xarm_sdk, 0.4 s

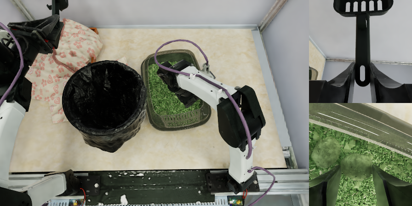R 342 -163 28, 17 -56 -81, -88 -45 13, 48. L 447 271 370, 97 -26 -2, 3 4 100, 21. Camera 39 3 789, 35 -2 -94, -2 -100 1
right.set_servo_cartesian([342.3, -162.6, 27.6, 171.0, -34.6, -57.8])
right.set_gripper_position(476)
left.set_servo_cartesian([447.3, 270.7, 370.4, 91.2, 3.0, 75.0])
left.set_gripper_position(212)

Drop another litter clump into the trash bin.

right.set_servo_cartesian([351.9, -158.2, 77.1, 170.5, -34.3, -57.2])
right.set_gripper_position(41)
left.set_gripper_position(0)
